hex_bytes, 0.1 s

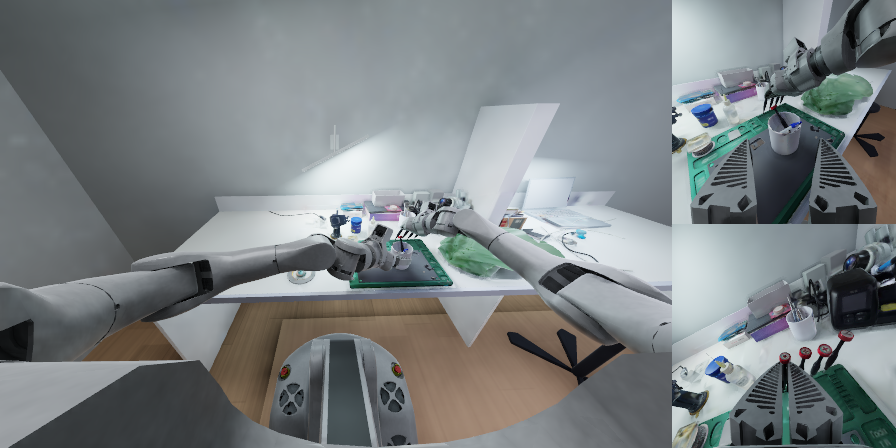R 335 477 795, -6 56 82, 92 36 -18, 7. L 214 450 556, 57 50 65, 75 0 -66, 117. Base. Camera 577, 0 50 87, 100 0 0

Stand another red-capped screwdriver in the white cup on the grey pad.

8247C77E37EA81F7BFFFF800800800800800800037800800800
